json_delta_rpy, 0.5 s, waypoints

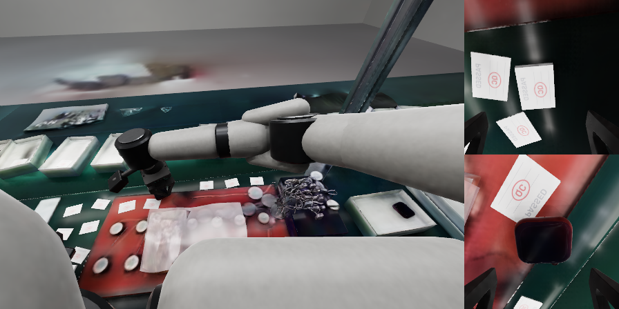R 369 272 73, 1 -3 -100, 84 54 -1, 68. L 155 487 52, -1 1 -100, -100 3 1, 73. Base. Camera 63 59 519, 70 1 -72, 0 -100 -1

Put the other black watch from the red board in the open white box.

{"right": {"position": {"x": -7.8, "y": 14.4, "z": 4.6}, "rotation": {"roll": 1.2, "pitch": 0.3, "yaw": 0.2}, "grip": 0.78}, "left": {"position": {"x": -0.3, "y": 0.5, "z": -0.1}, "rotation": {"roll": 0.3, "pitch": 0.1, "yaw": 0.6}, "grip": 0.82}}
